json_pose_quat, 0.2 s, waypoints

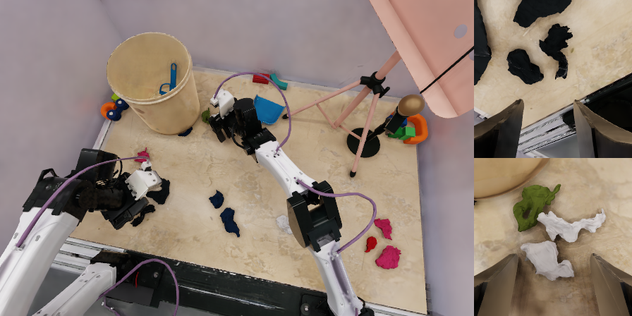R 522 135 22, 49 72 -49, 82 -57 0, 74. L 162 326 106, 12 -10 -99, -64 -77 0, 50. Camera 150 5 751, 32 7 -94, 19 -98 0
{"right": {"position": [0.522, 0.135, 0.022], "rotation": [0.234, -0.764, -0.402, -0.447], "gripper": 0.074}, "left": {"position": [0.162, 0.326, 0.106], "rotation": [0.026, 0.937, -0.342, 0.074], "gripper": 0.050}}

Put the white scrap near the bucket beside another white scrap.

{"right": {"position": [0.520, 0.136, 0.023], "rotation": [0.234, -0.765, -0.403, -0.445]}, "left": {"position": [0.158, 0.323, 0.106], "rotation": [0.033, 0.933, -0.350, 0.077], "gripper": 0.051}}
